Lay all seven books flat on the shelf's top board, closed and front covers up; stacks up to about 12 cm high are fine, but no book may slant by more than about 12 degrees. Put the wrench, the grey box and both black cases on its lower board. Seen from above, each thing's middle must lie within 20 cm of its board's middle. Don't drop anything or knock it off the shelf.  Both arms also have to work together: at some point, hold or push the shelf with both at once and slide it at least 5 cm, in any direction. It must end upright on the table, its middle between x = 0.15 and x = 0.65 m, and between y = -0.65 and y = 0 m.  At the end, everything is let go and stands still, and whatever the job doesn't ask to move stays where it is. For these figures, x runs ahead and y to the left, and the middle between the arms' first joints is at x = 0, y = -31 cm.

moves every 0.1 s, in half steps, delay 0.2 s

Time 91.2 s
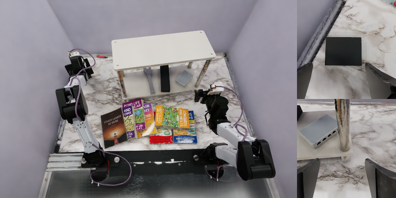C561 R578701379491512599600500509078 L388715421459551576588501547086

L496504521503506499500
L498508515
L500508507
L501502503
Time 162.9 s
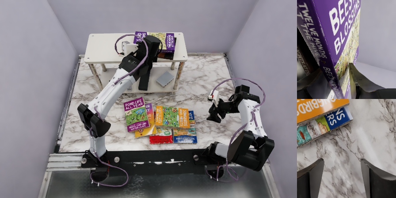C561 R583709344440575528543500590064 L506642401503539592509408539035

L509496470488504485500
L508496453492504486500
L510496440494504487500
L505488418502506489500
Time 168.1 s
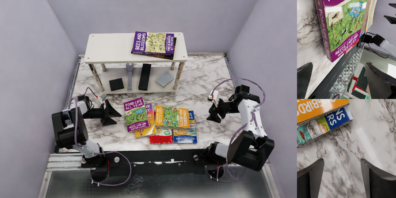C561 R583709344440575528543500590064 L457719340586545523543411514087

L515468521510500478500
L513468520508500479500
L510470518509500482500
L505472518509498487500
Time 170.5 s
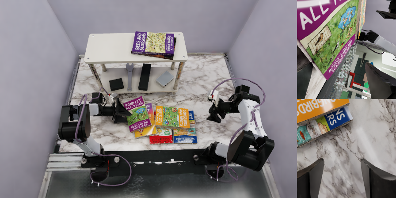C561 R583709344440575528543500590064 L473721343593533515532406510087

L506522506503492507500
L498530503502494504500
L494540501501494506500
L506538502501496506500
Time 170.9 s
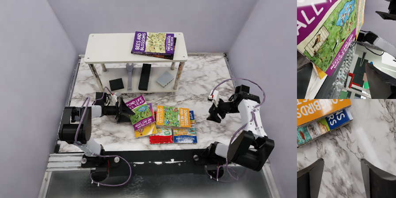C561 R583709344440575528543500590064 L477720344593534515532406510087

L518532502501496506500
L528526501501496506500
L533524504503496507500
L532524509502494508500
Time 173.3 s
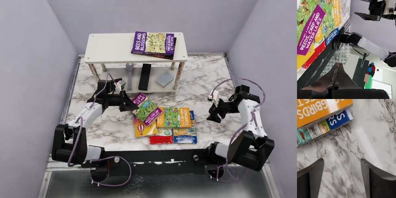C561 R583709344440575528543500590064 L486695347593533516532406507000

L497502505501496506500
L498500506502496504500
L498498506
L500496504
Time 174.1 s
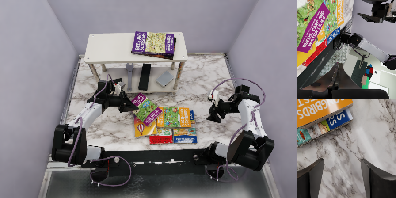C561 R583709344440575528543500590064 L486696346592536517535407511000

hold
hold
R474498512502496501482 L484516499501490498540
R446494525503490502482 L465532499501482498540
R423492539505486503487 L450548497502474497540
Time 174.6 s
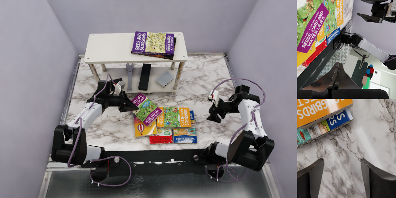C561 R583709344440575528543500590062 L486696346592536517535407510003

R441492533503492502500 L456548498499476497521
R445494538507496500481 L458552499499476497540
R442494543508496498481 L460554500501474498538
R423494550511490498486 L450564497501470498523
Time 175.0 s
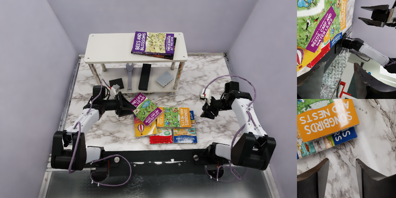C561 R573709346437574523535500594044 L480700346590535526533406512056

R443496542509494496500 L459554498498474499505
R447494547512498496482 L473554497500476500500
R442490551515498495482 L486556496501474503500
R421490554517492496487 L488570490497470505500
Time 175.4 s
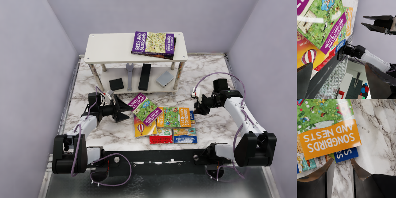C561 R562709349435574520528499596026 L475707345586534537530406516086

R438488548515496498500 L488556492496474502500
R441486552518500497490 L491532504499482502500
R435482554520500498490 L493514507502490501500
R415480555522494500495 L495512504502494501500
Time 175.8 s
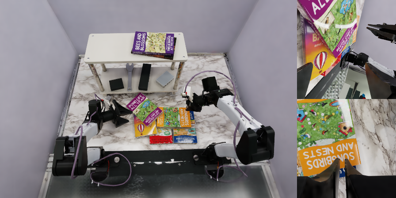C561 R552710352435574517522497598008 L473715343581536546530407522086

R434482551519498500500 L497514498
R435482554521500501500 L498516496
R430482555521500501500 L499516494
R410482556522496502500 L500516493
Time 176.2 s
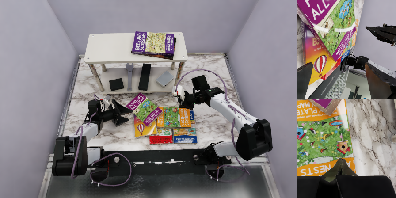C561 R542710355435574516517493598000 L473714344580535549529406520086

R427482551519498503500 L499510494
R429488552518500505500 L499508497
R426490557518500505500 L499504497
R413492558518496505500
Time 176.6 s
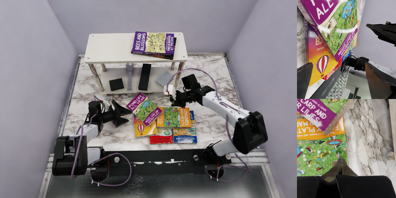C561 R531711358435574515512490599000 L473716344579536549529407521086

R425490552517496504500
R439492551517498504500
R450492549515500502500
R450494549515500502500
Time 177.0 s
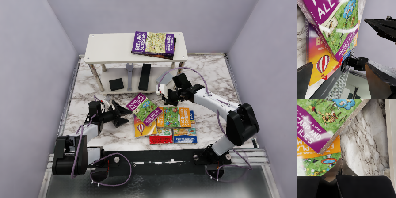C561 R522714362434574514508489599000 L473716344579536549529407521086

R453496544512500503500
R459494538512500503500
R465490537514500504500
R466488535514500504500
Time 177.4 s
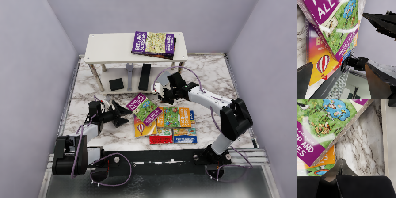C561 R517716365435575513506488599000 L473716344579536549529407522086

R467488533514500504500
R467488533514500504500
R467488533514500504500
R471486531512500503500
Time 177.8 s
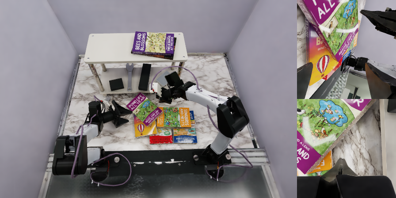C561 R514718367435575513505488599000 L473716344579536549529407522086

R475482529514500504500
R479480525513500506500
R483480523511500505500
R483482523511500505500
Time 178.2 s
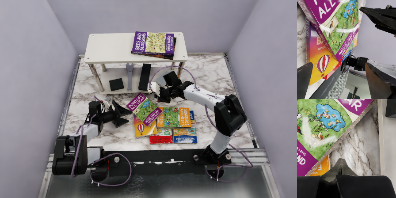C561 R513719368435575513505488599000 L473716343579537549529407522086

R483480523511500505500
R484484521511500505500
R489490514508500503500
R493496507
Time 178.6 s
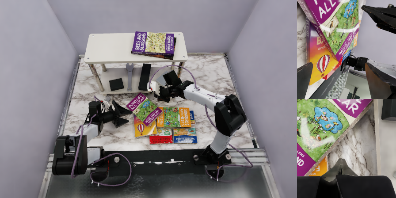C561 R512717369434574514505485599000 L473716343579537549529407522086

R498500503
hold
hold
hold
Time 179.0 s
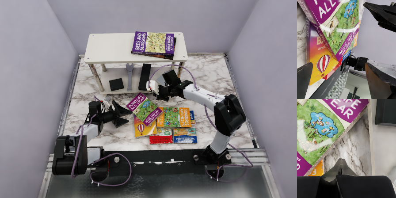C561 R510716371433573516505483598000 L473716343579537549529407522086

hold
R496508500 L508514505
R493514500 L519528512
R487520501 L524540518
R486524500 L524542525
R484522499 L517528532507494500500
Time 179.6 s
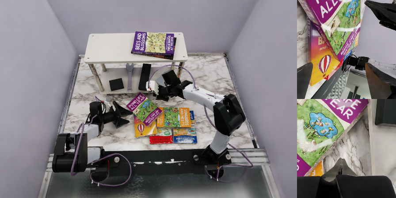C561 R510717371434573516505483598000 L474719343580537547530407523086

R484522499 L515518536510492499500
R484520492 L508504531510492499500
R483518486 L506498525508492498500
R482516477 L500494522507492500500
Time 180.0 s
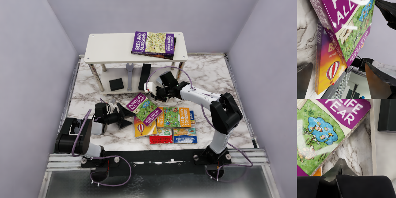C561 R507720371433573516504482598000 L477726344580539545531408524086

R482518469 L499496516504494498500
R483524463497506498500 L500500512
R486528458495506497500 L501500510
R486526458495506497500 L499502509
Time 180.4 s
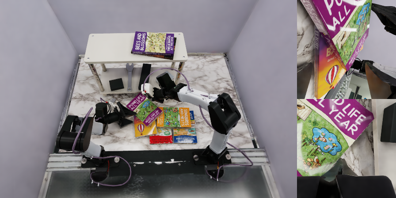C561 R503720369432572517503480598000 L478725346580537548530407521086

R487524456494506498500 L500500507
R491524454492506497500
R496524457492506497500
R501524458492506495500
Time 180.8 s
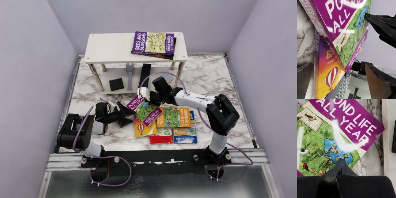C561 R498721365432571518503479598000 L478725347579536549529407522086

R510522466492506495500
R513522465490504494500
R514524466490504494500
R512524463490504494500
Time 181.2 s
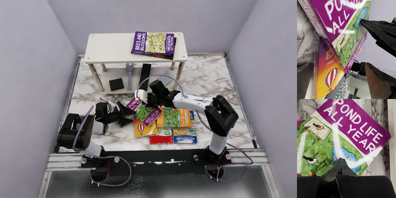C561 R494722362431570519504478597000 L478725347579536549529407522086

R510524459490504494500
R511524460490502494500
R517524466488504492500
R521522471488504492500
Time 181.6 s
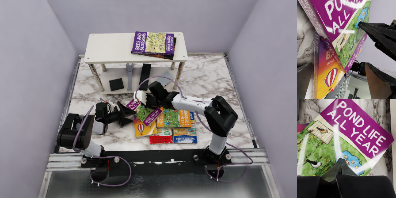C561 R493722361431570519504477597000 L478725347579536549529407522086

R523522475488504492500
R523522475490502494500
R523522475490502494500
R523522475490502494500
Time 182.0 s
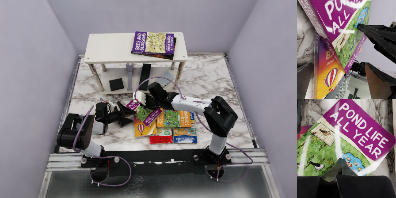C561 R492722360431570519505478597000 L478725347579536549529407522086

R522522476489502491500
R519522481489502491500
R517522485489500491500
R517522485492500490500
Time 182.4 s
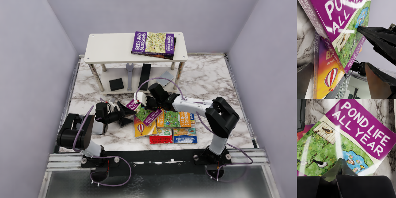C561 R493722359431569520506478597000 L478725347579536549529407522086

R515520488494500491500
R517498492494500491500
R519476496494500491500
R524458503494500491500
R523440517496500495500
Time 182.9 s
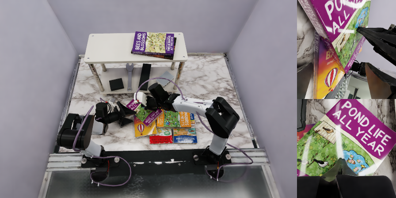C561 R494722358431570519506479598000 L478725347579536549529407522086

R528438542
R533432564507498507500
R534438584513498513500
R532444591517496514500
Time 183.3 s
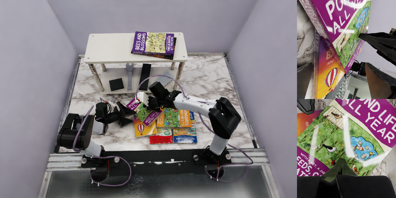C561 R499721355438578512505489599000 L478725347579536549529407522086

R522458588521494516500
R514470582524492515500
R502474575524492515500
R494486565523492512500
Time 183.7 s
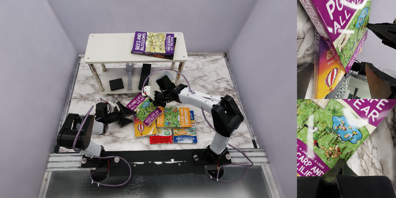C561 R508720362439578511508492599000 L478725347579536549529407522086

R482494555522492514500
R474498548521490516500
R473490549523492517500
R469484552524492518500
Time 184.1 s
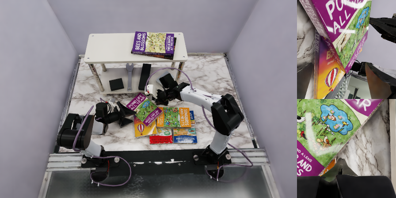C561 R511723365440579511507492599000 L478725347579536549529407522086

R467480555526494519500
R466482557526494519500
R466488554524494518500
R466490554524494518500
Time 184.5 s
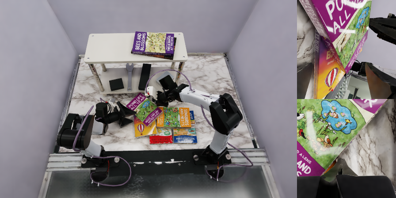C561 R511725364440579510506492599000 L478725347579536549529407522086

R467482552524494518500
R467476552524494518500
R467468555525494521500
R467468555525494521500
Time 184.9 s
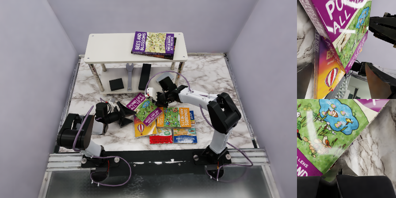C561 R511728364440580510506492600000 L478725347579536549529407522086

R468468553524494518500
R468470551524494518500
R472470548523496517500
R474470545521496516500
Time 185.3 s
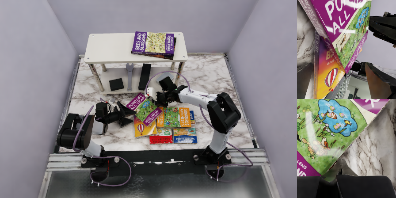C561 R511728365439579511506491599000 L478725347579536549529407522086

R476470537516498512500
R480476528512498510500
R484480518507500507500
R492490509
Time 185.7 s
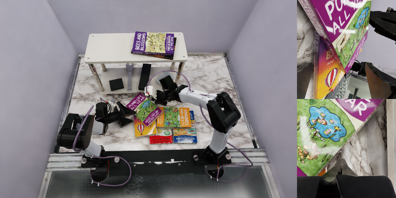C561 R509726369435575514504485599000 L478725347579536549529407522086

R499496502
hold
hold
R502502497
